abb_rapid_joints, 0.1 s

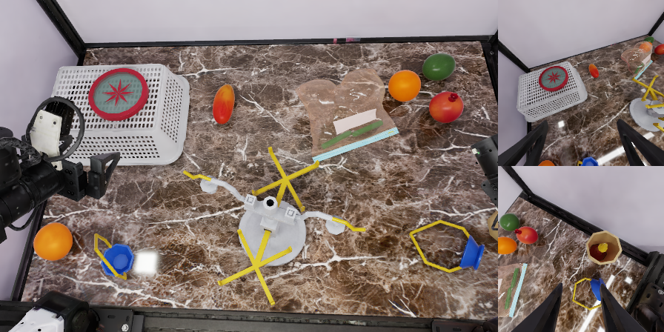R joints 26 68 64 -75 34 79, 231 -405 202, 36 -44 -82, -85 -52 -9, 52. L joints -15 51 63 -48 3 3, 270 315 292, 76 -27 -59, -33 -94 0, 94. Camera -6 -5 850, 41 8 -91, 4 -100 -7
T_ROB_R: MoveAbsJ [26.1,67.5,64.4,-75.0,34.1,79.0], vmax, fine, tool0;
T_ROB_R: g_MoveTo 51.7;
T_ROB_L: MoveAbsJ [-15.5,51.5,63.2,-47.6,2.7,2.7], vmax, fine, tool0;
T_ROB_L: g_MoveTo 93.8;

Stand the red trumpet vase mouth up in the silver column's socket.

T_ROB_R: MoveAbsJ [19.6,68.1,59.9,-76.2,42.1,80.5], vmax, fine, tool0;
T_ROB_R: g_MoveTo 52.2;
T_ROB_L: g_MoveTo 95.1;
